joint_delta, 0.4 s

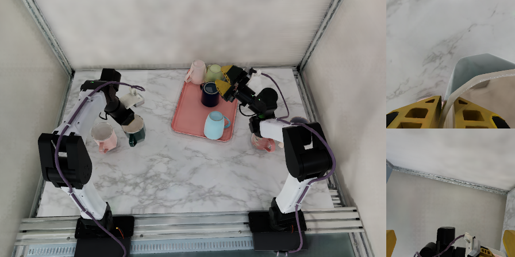R joints 12 103 52 69 -39 92, 449 -112 289, 61 75 23, 27 7 -96, 93. L joints -6 102 86 -61 7 40, 373 238 138, 19 -17 -97, -73 -69 -3, 8. Camera -152 13 967, 50 -3 -87, -3 -100 1

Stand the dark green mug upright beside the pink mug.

R501510500459501496500 L499503498494511489492
